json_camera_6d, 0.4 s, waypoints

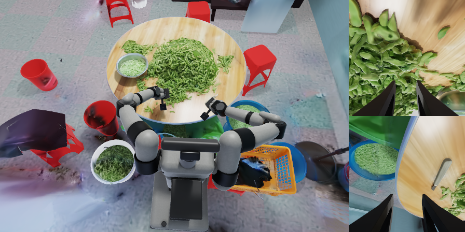R 270 -50 1274, 25 13 96, -69 -67 27, 34. L -84 -148 1360, 1 -2 100, -99 12 1, 25. Camera 1219, 0 -47 -88
{"right": {"position": [0.270, -0.050, 1.274], "rotation": [-0.681, 0.728, 0.078, -0.689, -0.673, 0.270], "gripper": 0.034}, "left": {"position": [-0.084, -0.148, 1.360], "rotation": [0.121, 0.993, 0.016, -0.993, 0.121, 0.014], "gripper": 0.025}}

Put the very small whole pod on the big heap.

{"right": {"position": [0.270, -0.050, 1.274], "rotation": [-0.680, 0.729, 0.079, -0.689, -0.673, 0.269], "gripper": 0.036}, "left": {"position": [-0.127, -0.113, 1.382], "rotation": [-0.058, 0.997, -0.048, -0.997, -0.056, 0.044], "gripper": 0.027}}
